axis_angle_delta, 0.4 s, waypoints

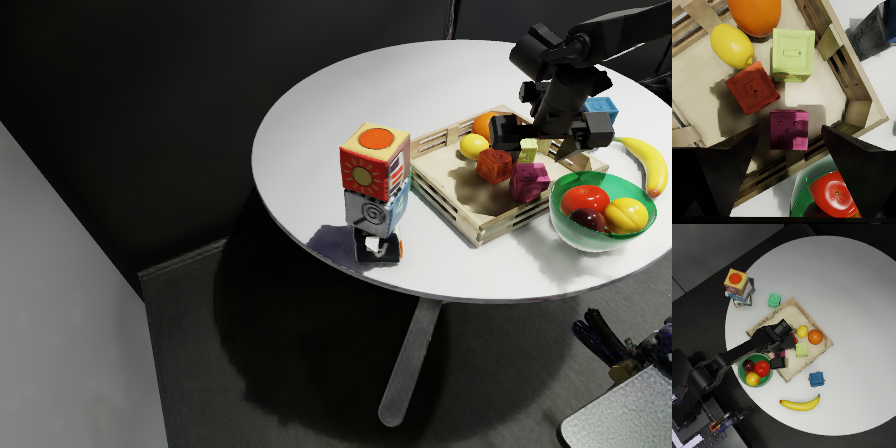R 478 -3 86, 22 -13 -97, -50 -86 0, 72. Camera 64 545 572, 66 -23 -72, -42 -90 -10

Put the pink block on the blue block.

position: 1.0 -0.4 -4.4; rotation: 0.28 -0.49 0.83 0.6; gripper: 7.2
